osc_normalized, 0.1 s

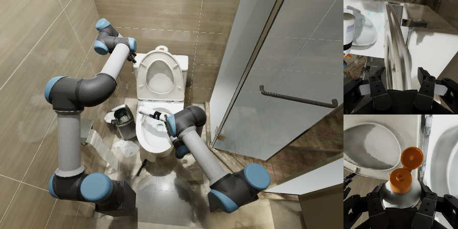R 526 41 499, 93 37 2, -1 8 -100, 57. L 828 230 821, 7 -47 -88, 100 4 6, 56. Camera -186 43 1641, 55 -4 -84, -6 -100 0

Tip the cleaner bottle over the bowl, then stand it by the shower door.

[-0.008, 0.007, -0.003, 0.007, -0.011, 0.006, 0.58, 0.000, 0.000, 0.000, 0.000, 0.000, 0.000, -0.31]
